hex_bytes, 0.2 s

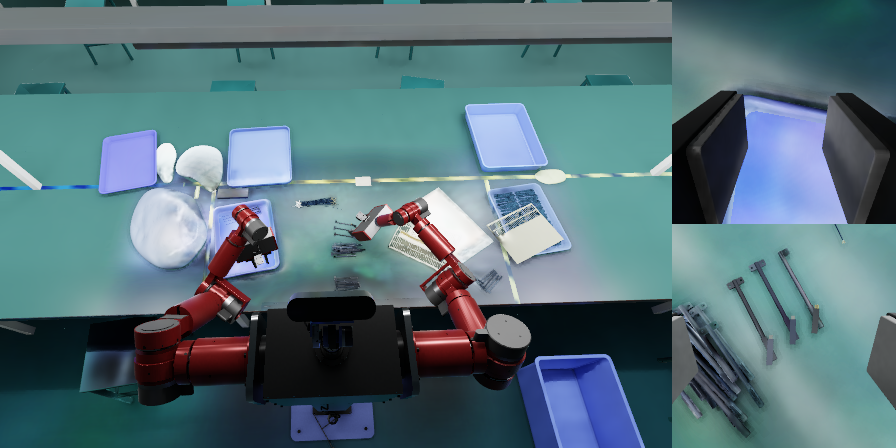R 106 1277 694, -44 83 34, 61 0 79, 77. L -263 1242 523, 6 98 -16, -93 0 -38, 35. Camera 1376, 1 88 48, 100 -1 0

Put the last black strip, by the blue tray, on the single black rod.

done
